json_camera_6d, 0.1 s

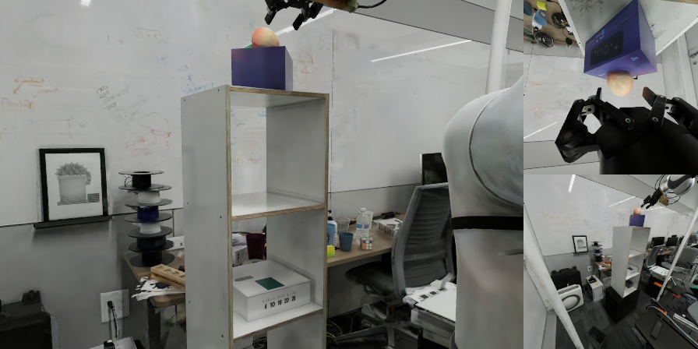R 49 -381 916, -47 49 73, -82 8 -57, 88. Camera 184, 0 -99 -10
{"arm": {"position": [0.049, -0.381, 0.916], "rotation": [0.341, 0.868, -0.362, -0.815, 0.081, -0.574], "gripper": 0.088}}

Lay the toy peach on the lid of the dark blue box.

{"arm": {"position": [0.054, -0.381, 0.900], "rotation": [0.289, 0.905, -0.313, -0.816, 0.062, -0.575], "gripper": 0.088}}
